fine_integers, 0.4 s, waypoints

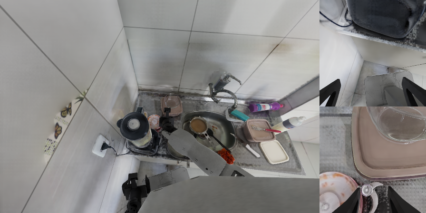R 526 -94 199, 70 -15 -70, -27 -96 -6, 41. L 189 168 257, 64 -9 -76, -13 -99 1, 89. Base. Head -15 61. Camera 175 43 1035, 48 -12 -87, -26 -97 0
52585,-9351,19939,28252,-4201,11905,4125,18880,16838,25663,28919,-1851,10625,8942,0,0,0,-2644,10562

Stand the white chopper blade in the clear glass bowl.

52954,-8764,19050,28410,-3945,11900,4178,18883,16847,25651,28917,-1847,10648,8931,0,0,0,-2643,10572
